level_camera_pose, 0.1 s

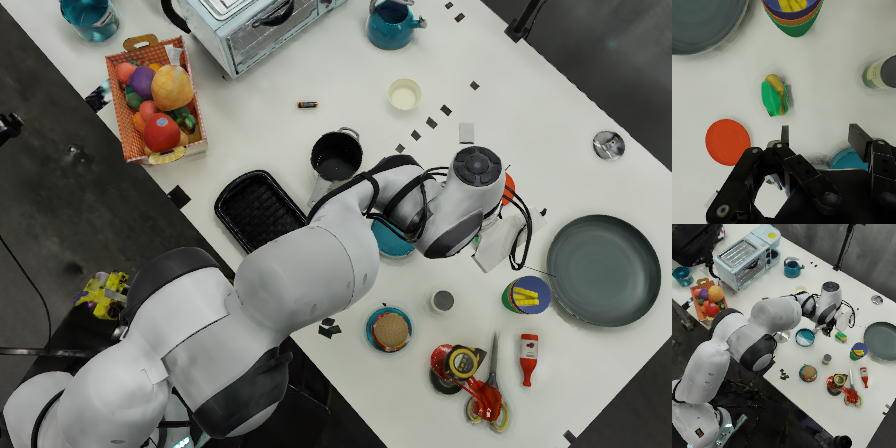R 271 1050 220, 20 97 -11, -77 9 -63, 66. Camera 1179, 0 97 23, 100 0 0
R568762305520597489423509437066

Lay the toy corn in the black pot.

R575765307521597492428510432066
